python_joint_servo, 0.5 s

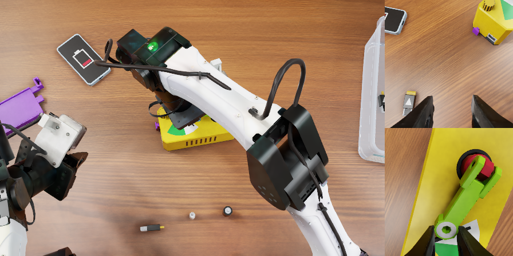R joints 45 134 119 -83 10 107, 320 26 86, 2 -21 -98, -89 -46 8, 18. L joints 18 50 37 -50 30 44, 223 234 152, 54 -35 -76, -54 -84 0, 30. Camera 19 35 906, 31 -2 -95, -1 -100 1
right.servo_j([0.782, 2.337, 2.078, -1.449, 0.178, 1.860])
right.gripper.move(0.018)
left.servo_j([0.313, 0.865, 0.652, -0.868, 0.530, 0.767])
left.gripper.move(0.030)

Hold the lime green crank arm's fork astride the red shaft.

right.servo_j([0.782, 2.341, 2.076, -1.445, 0.182, 1.866])
right.gripper.move(0.031)
